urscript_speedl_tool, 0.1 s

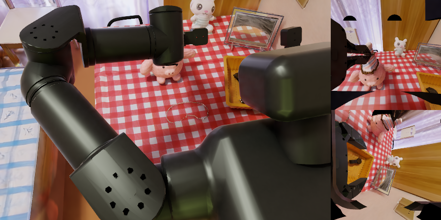R 336 656 646, -26 56 78, 95 -2 32, 108. L 4 613 704, -8 59 81, 6 81 -58, 5. Camera 807, 0 84 54, 100 -1 0

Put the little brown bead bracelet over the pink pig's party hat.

speedl(in_tool([0.000, 0.000, 0.000, 0.00, 0.00, 0.00]), a=5) # right
rq_move(0) # right
speedl(in_tool([0.008, 0.018, -0.001, -0.76, -0.02, -0.03]), a=5) # left
rq_move(255) # left
